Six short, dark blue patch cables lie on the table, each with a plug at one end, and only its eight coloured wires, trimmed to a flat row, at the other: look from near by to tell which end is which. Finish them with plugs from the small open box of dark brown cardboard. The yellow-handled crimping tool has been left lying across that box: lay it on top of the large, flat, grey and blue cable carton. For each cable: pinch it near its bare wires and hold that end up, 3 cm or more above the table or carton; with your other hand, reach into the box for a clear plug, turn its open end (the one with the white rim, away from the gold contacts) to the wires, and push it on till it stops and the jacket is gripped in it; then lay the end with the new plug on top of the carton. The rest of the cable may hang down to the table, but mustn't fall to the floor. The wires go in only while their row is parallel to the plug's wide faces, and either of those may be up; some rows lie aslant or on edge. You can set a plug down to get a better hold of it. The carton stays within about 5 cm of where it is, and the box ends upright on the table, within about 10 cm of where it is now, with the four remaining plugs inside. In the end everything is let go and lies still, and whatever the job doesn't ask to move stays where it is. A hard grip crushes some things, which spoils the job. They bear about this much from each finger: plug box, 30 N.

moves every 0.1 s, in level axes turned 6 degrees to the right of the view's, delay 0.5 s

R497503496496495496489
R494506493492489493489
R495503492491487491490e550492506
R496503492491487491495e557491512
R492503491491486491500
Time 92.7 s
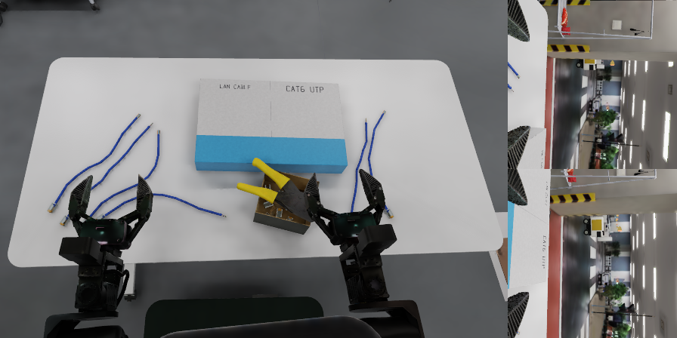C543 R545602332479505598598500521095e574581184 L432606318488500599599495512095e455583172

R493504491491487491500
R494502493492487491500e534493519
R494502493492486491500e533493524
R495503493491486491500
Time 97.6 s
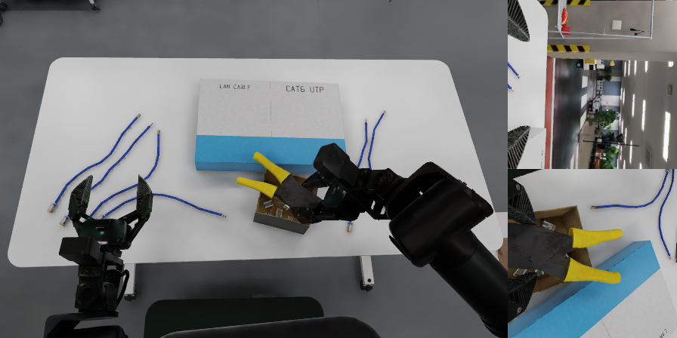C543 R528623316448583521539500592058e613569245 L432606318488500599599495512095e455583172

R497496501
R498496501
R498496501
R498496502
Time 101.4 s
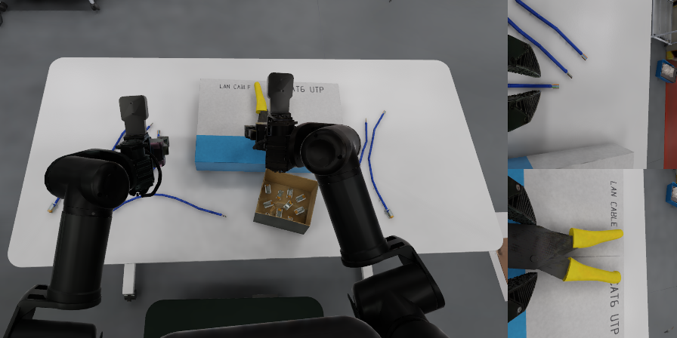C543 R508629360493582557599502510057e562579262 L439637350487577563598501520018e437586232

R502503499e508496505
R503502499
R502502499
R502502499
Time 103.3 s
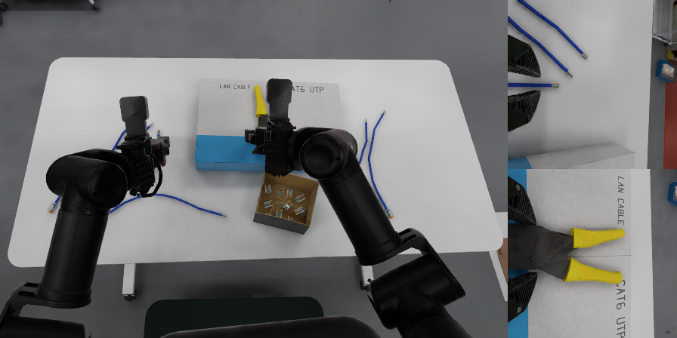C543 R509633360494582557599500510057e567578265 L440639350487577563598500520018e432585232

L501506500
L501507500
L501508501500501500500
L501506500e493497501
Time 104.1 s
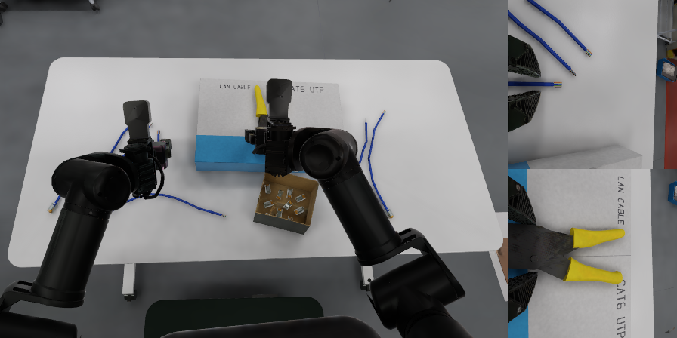C543 R509633360494582557599500510057e567578264 L440644351487576563598500519018e429584232

L500505500
L501505499
L500500500
L500500500
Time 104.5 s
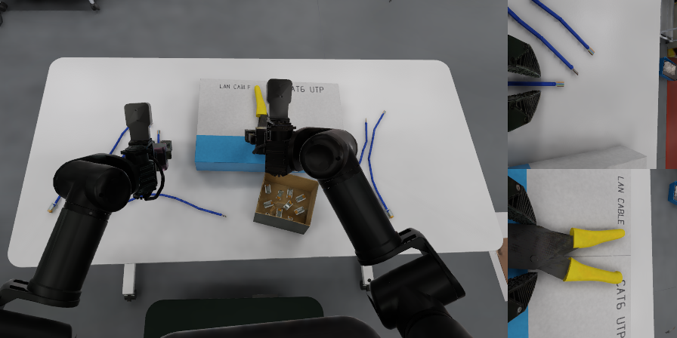C543 R509633360494582557599500510057e567578264 L440645351488576563598500519018e428584232

hold
hold
hold
hold
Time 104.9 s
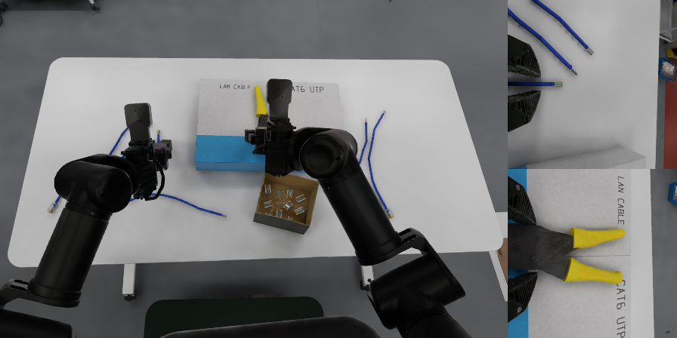C543 R509633360494582557599500510057e567578264 L440645352488576564598500519018e428583233

R500500500500500500520 L501501498
R500500500500500500520 L501502497
R499500500500500500518 L501502497500500500482
R499500500500500500509e503497504 L501501498500500500482
Re503497504 L500502498500500500488
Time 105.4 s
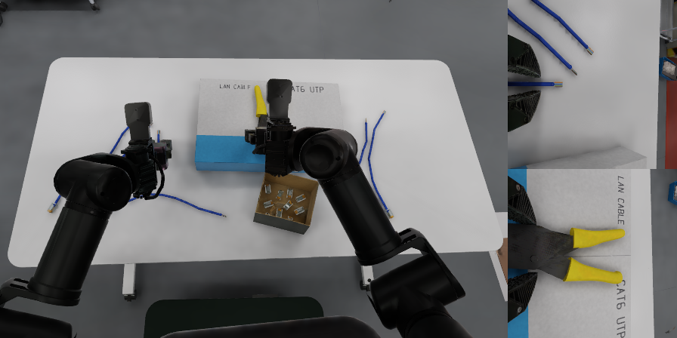C543 R509633360494582557599500510057e568578264 L440645352488576563598500519018e428583233

L500502498
L500502498
L500502498
R501486496499501500500 L500502498
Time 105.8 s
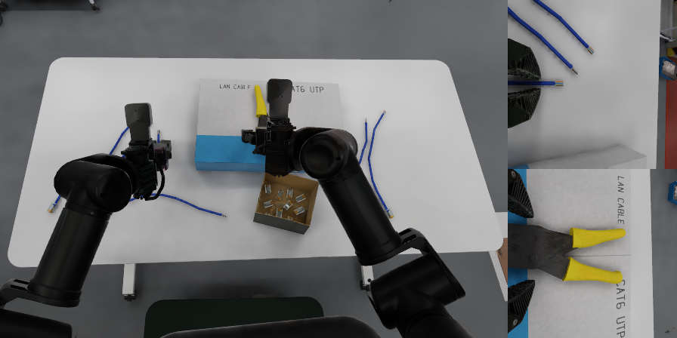C543 R509633360494582557599501510076e568577265 L440645352488576564598500519005e428584232

R501471492 L500502498
R499463492 L500502499
R503472487495505503460e503496504 L500502499
R508480481489510504460e502496505 L500502499
R512488483488512504460 L502487499500502501497e492496502
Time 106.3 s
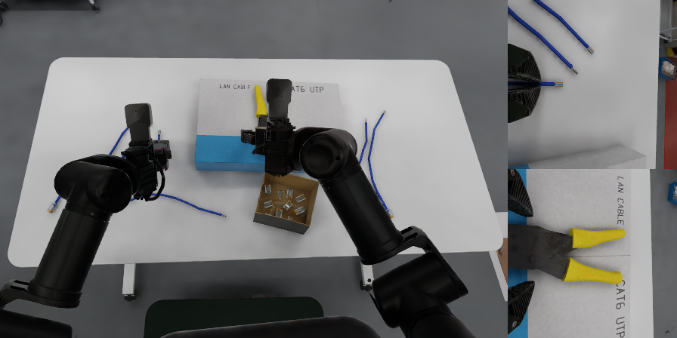C543 R510632359495582556600499510076e568577265 L440645351488576564598500519005e428584232

R511494484488511504469 L504472500500504502497e490495504
R506499488492507503482e540478520 L503470505502503502497
R518501491493507498490 L504466508503503502497
R511501483490509502500 L504463505502503502497
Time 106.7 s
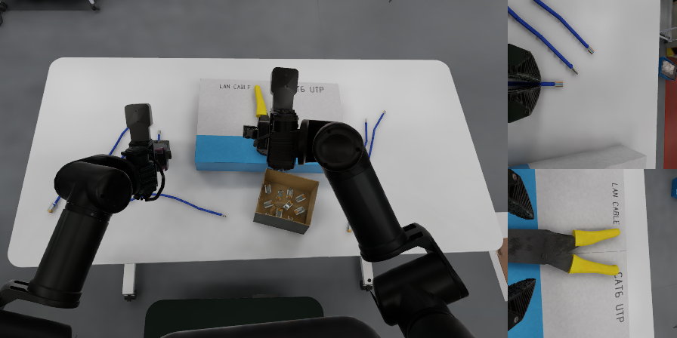C543 R512620353497587550600502502052e570575267 L440645351488576564598500519004e427583232

R512500490493507500500 L503466508503502501497
R511501489493506500500e520477512 L502466508503503502497
R510501484489509502500e521475512 L505463505502504502497
R512499490493507501500 L503466508503502501497
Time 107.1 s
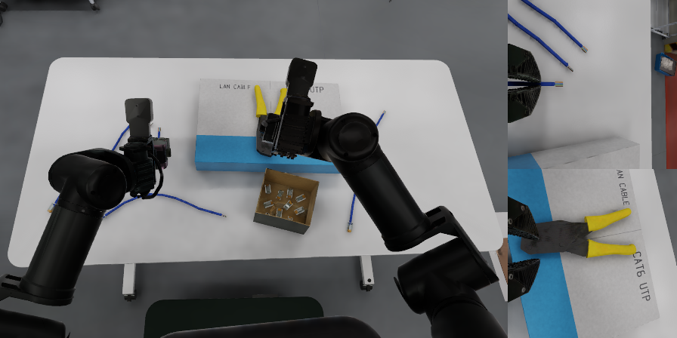C543 R514619347497593537599508488022e579569272 L442638350489577563599503514004e425582233

R511500489493507501500 L504467508503503502497
R510501483489509502500 L508464506502506503497
R509500488492507501500e512483506 L507466508503504502497e491489513
R510500488492508502500 L511469509504507505497e487485515
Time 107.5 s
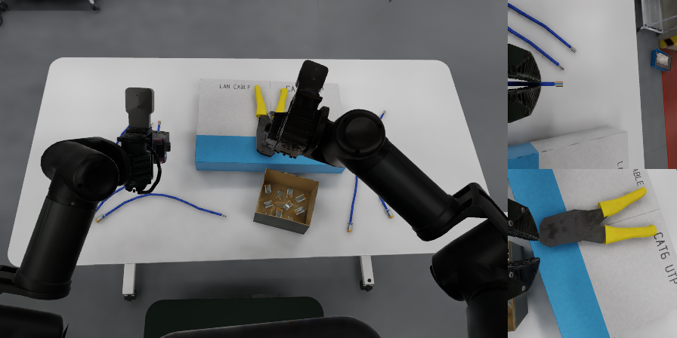C543 R518619341498597524596509474022e588561277 L443626350490576564599506509005e425581236

R512501482489510503500 L518470509503512509497
R510502488492507502500 L516476508503509505497
R510502488492507501500e511488502 L518481509503510505497e488484513
R511503482488511503500e513487500 L523486508503514508497e484479515
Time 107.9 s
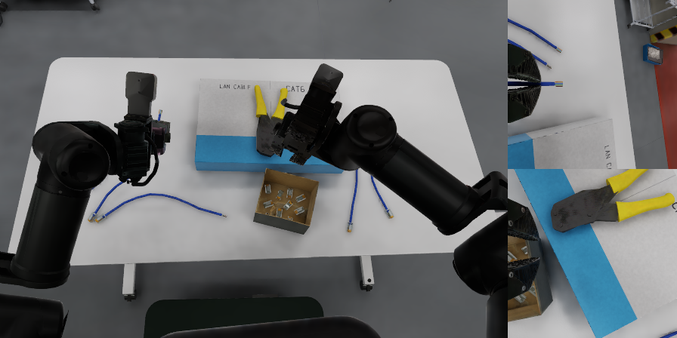C543 R521618337497599513593507464022e593555279 L446614352491574566600508504005e424578240

R516508479487513503500 L527485511504516511497
R516513477487512503500 L528488510504516511497
R510510484492507502500 L530490509504517510497
R505503495497503500500e506490502 L529490509504516510497e491475519
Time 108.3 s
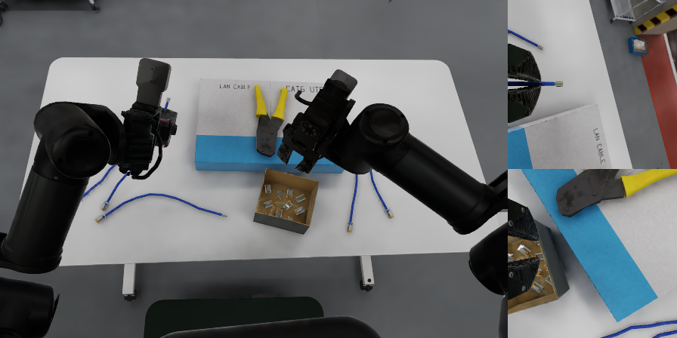C543 R524619331494600501588506452022e597553278 L451608353494573569598517491005e420573246

Re504486506 L518492507503510506497e493480514
R502500500 L515493507502509506497
R502501499 L516494507502509507497
L519492506502510506497
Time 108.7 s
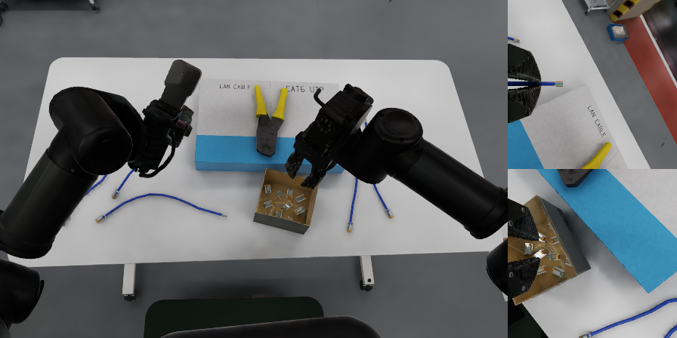C543 R530623323489599486580500439022e601550277 L462605357500569572590531470005e416566251

L512494504502506503497e497486509
Re503490504 L509494504502505503497
Re503489504 L508495505502505504497
L510494505502505503497
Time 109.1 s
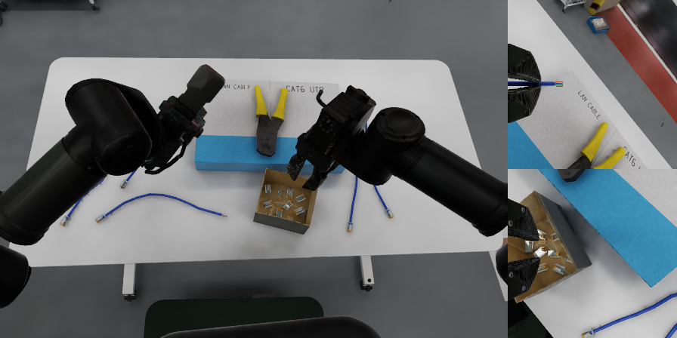C543 R529622323489598486579500439022e603548278 L469603359503568573581541459005e414559256

L511495504501505502497
L510495504501505502497
L510494504502505502497
L510494504502504502497
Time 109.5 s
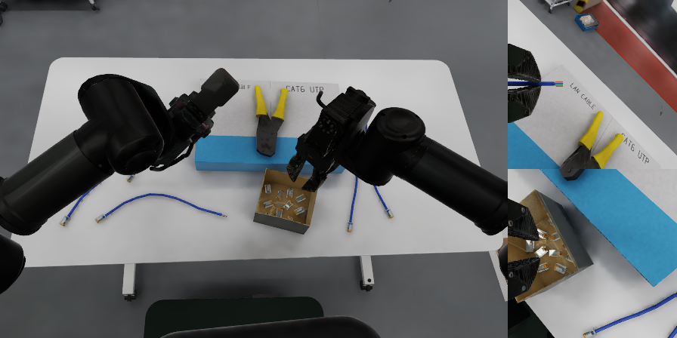C543 R530622323490598486579500439022e603547278 L472603360506567574575545453005e414555259

L507495502502503501497
L505495502e498493503
L502496501e498493503
L501495503
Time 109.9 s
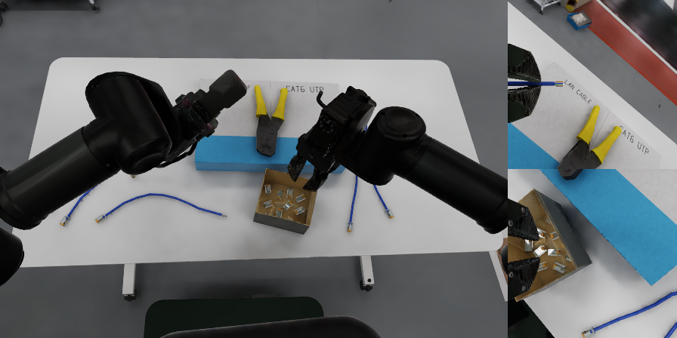C543 R530622323490598486579500439022e603546279 L476602361508567574571548448005e414553261

L501496502
L502496502
L502496501
L502497501
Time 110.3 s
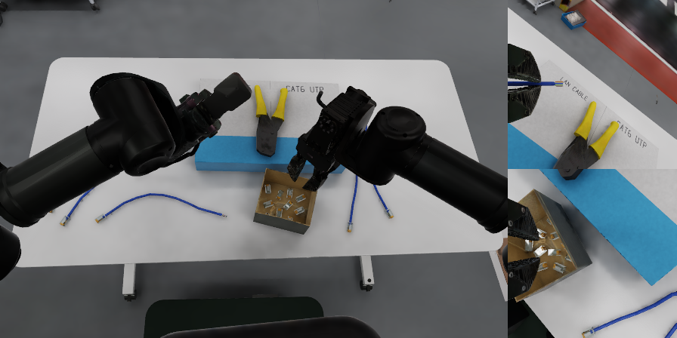C543 R530622323489598486579500439022e603545279 L477602361510566574569549447005e414551262

L501499500
L501499500
hold
hold
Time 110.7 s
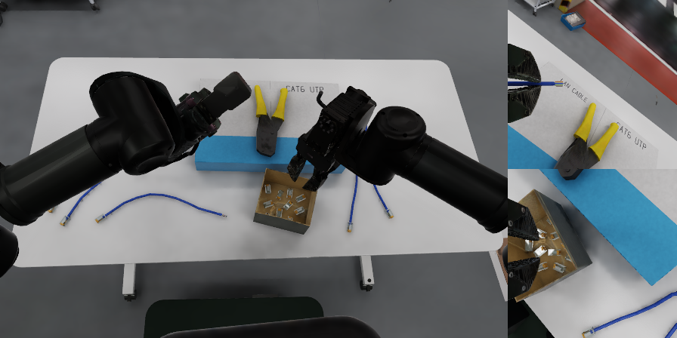C543 R530622323489598486579500439022e603545279 L477602361509566575569550447005e414551262

hold
R500510496
R500520492
R500531490
R498536492
R497535493
R497533493
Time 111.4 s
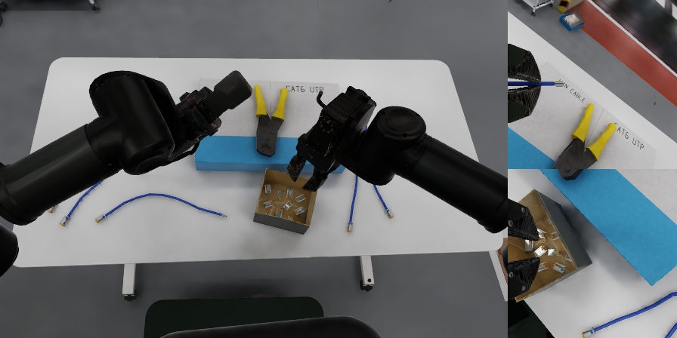C543 R529623323489598486579500439022e603546279 L477601361510566575569550447005e414551262

R498523495
R499516496
R499511499 Le499494503
R500511498 Le499494503
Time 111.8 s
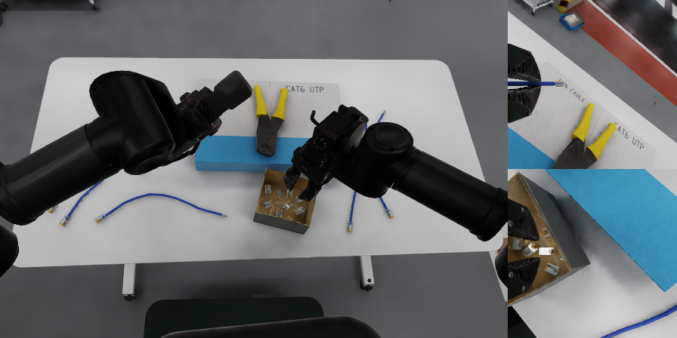C543 R529636320489598486579500439022e602550277 L477601361510566575569550447005e414551262

R500507499500500500479 L496500502
R500503499500500500479 L498501501
R500501500500499500485
R500501500500499500489
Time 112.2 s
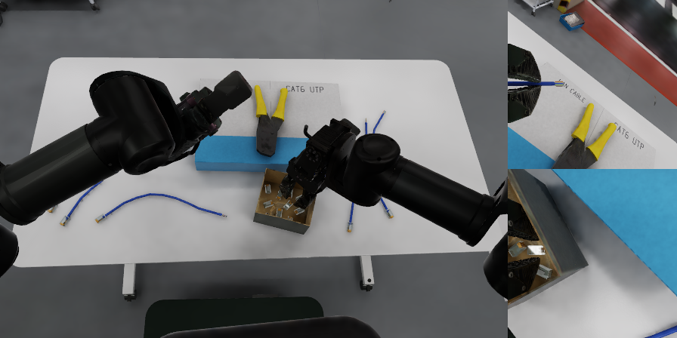C543 R528643319489598486579500439022e600553277 L478601361510566574569549447005e413550262

R500501500501500500489
R500501500501500500489
hold
hold
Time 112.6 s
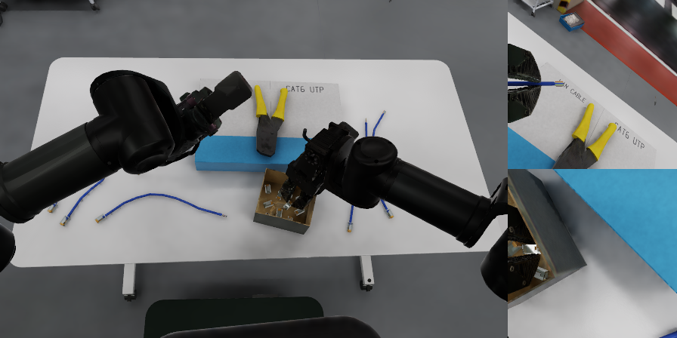C543 R528645319489598486579500439012e599553277 L477601361510566575569550447005e413549263

R502486501
R503471503
R501467507
R501467507
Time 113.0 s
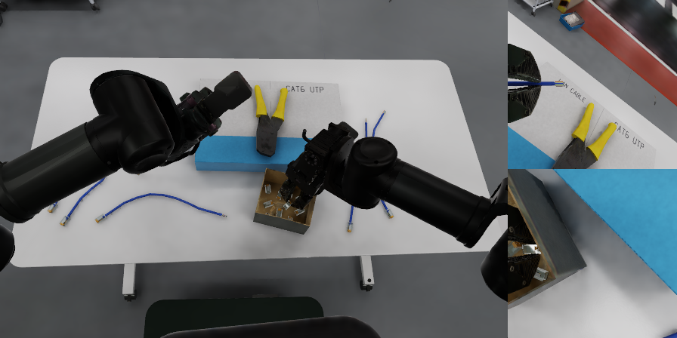C543 R528645319489598487579501439012e600553277 L477601361510566575569550447005e413549263

R503465505
R502467507
R498469513502500501490
R495468518502500503490
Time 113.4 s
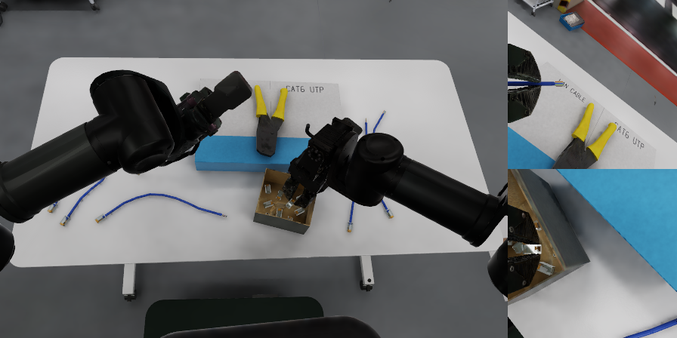C543 R529637319489598486579500439012e602551277 L477601361510566575569550447005e413549263

R494472517502500503490
R491482523504501504490 L502500501
R486488529505500506490 L505500501
R484488534505500507490 L508499501
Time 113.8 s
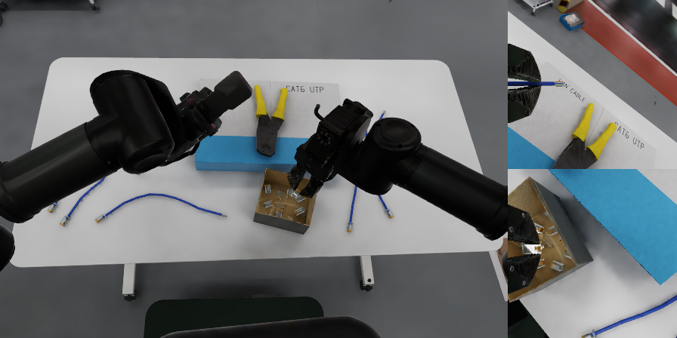C543 R530625321489598486579500439012e604546278 L477601361510566575569550447005e413549263

R490491522503500504490 L506500500
R489491522503500504490 L505499500
R485490528504500506490 L506499501e505496506
R484487535505501507490 L508499501499500500497e507496507
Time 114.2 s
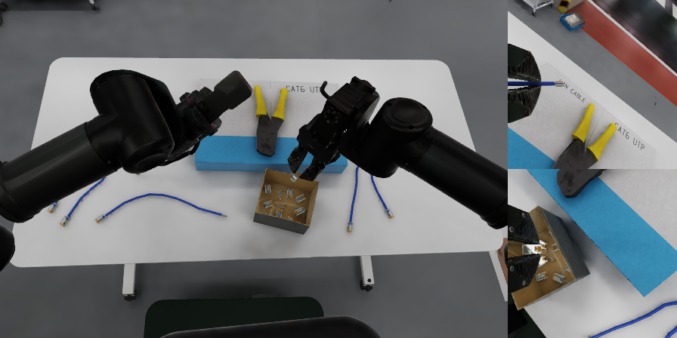C543 R526617330483598491579508439012e602544280 L478601362510566575569550448005e413549263

R490491522503501504490 L505499501
R489491522504500504490e487503505 L506500500
R485490528505499506490e482504506 L506500501
R483488533505501507490 L508500501
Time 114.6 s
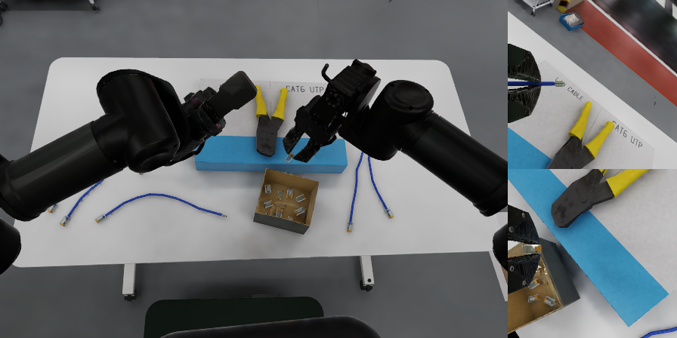C543 R522614341476597496578516440012e598543283 L480601362510566575569549447005e415549264

R490492522503501504490 L505499500
R490491522503500504490 L505499500
R487490529504500505490 L506499501
R484487535505501506490 L508499501
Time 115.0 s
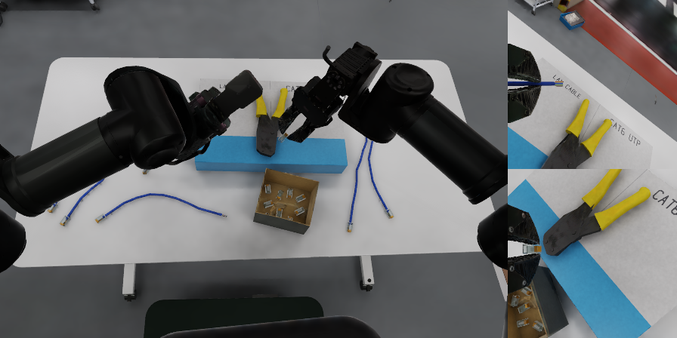C543 R517611351470595501577525442012e592543286 L482601362509566574569549447005e417549265

R489490522504500504490e480500505 L505499501
R490491521504500504490e479500505 L505499501
R487492523503500506490 L506499501e505495505
R488491524503501505490 L506499501500500501497e505495505
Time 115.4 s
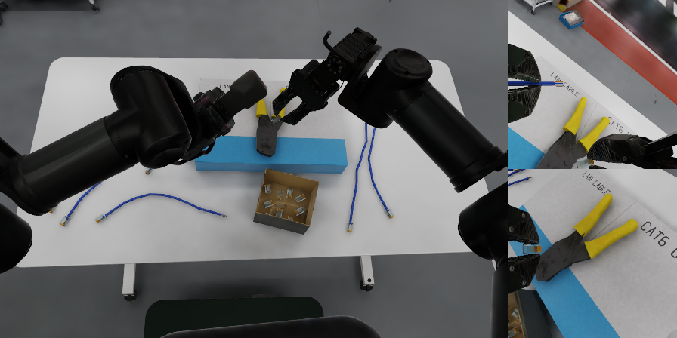C543 R512609361463593506575533443012e585543288 L484601362509566574569549447005e418549266

R491491521503501503490 L504499501
R493493516502500502490 L504500500
R492494508502500502490 L505500500
R491495503502501502490e503505499 L505500500
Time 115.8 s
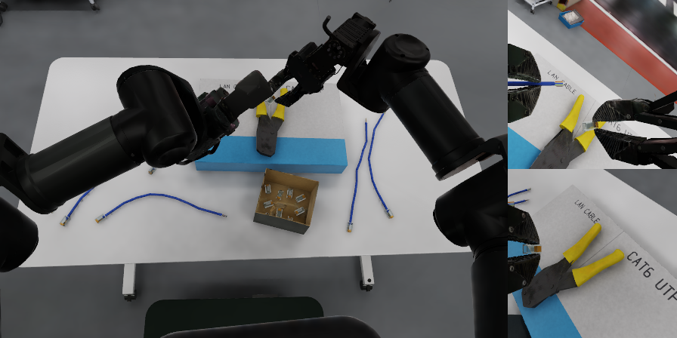C543 R507606371457590510573541445012e576540291 L486601362509567574569549447005e420549267

R490497499 L505500500
R492497499501500502490 L503500500
R492496499502499502490 L503500500
R493497499 L504500500
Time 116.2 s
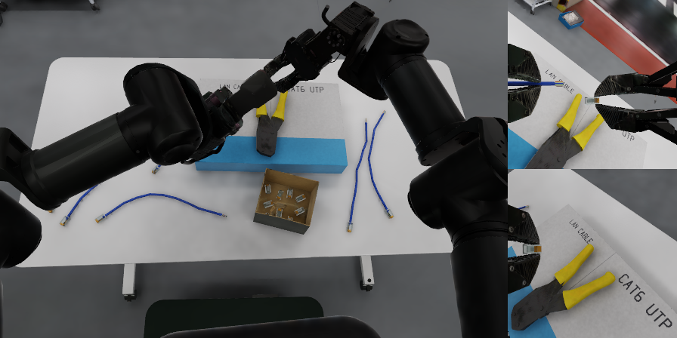C543 R504603377454588513570546445012e567537294 L487601363509566574569550447005e421548268

R493497500502500502490 L504500500
R495497500 L503499500
hold
hold
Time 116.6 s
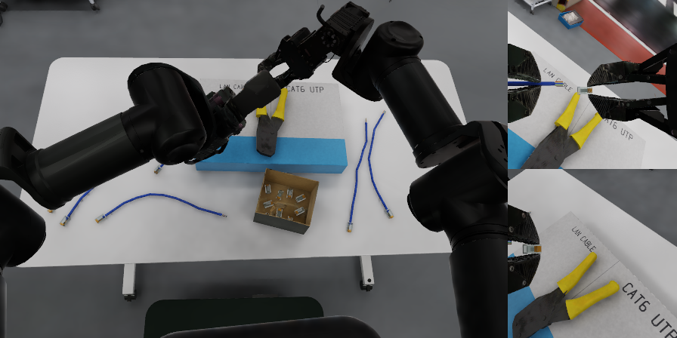C543 R501602376452586515569548447012e568538293 L489601363509566574569550447005e422548269

hold
hold
hold
hold
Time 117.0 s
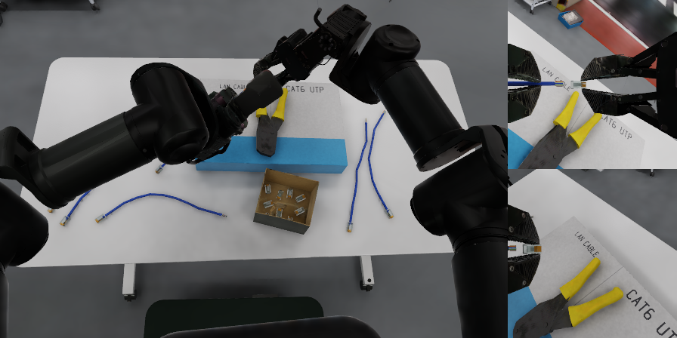C543 R499602376450585516569550447012e570539293 L489601363509566574569550447005e423548269

hold
R498500498500498499490
R496501496500495499490
R495501495501495500490
R496500497
R497500496
R497501496
R498501497
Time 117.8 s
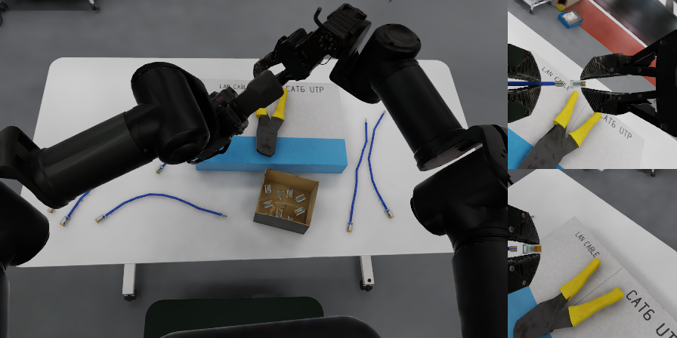C543 R498602375450585515571550450012e570539293 L490601363509567574568550447005e423548269

R498500497
R497500496
R496500495
R496501494
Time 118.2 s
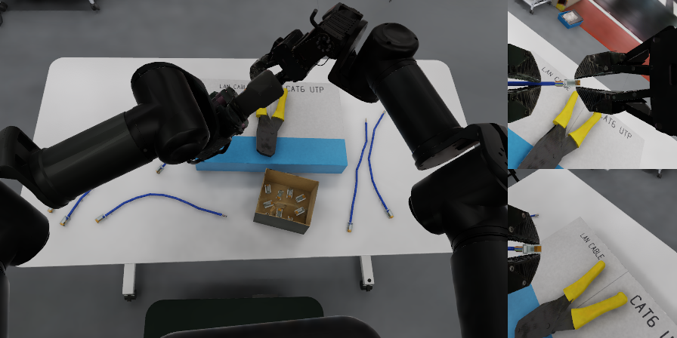C543 R497602374450585515571551452012e569539293 L490601363509567574568550447005e423548269

R496500494501500502490
R495500494502499503490
R496501494502499505490
R496501495502499506490
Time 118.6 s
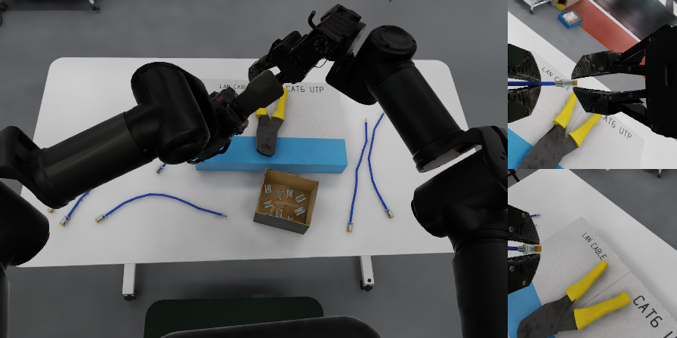C543 R496602373450585515572550452012e571541292 L490601363509567574568550447005e423548269

R497501495497498501490
R497501495492497496490
R494499495492498493490
R492499494494500491490
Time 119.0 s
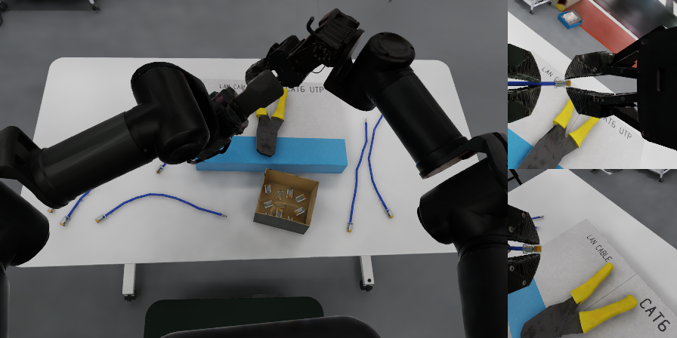C543 R495602371446583516570554453012e573543291 L489601363509566574568550447005e423548269

R491499492501501495490
R490498491507502500490
R493500490505500504490
R492500489501497505490
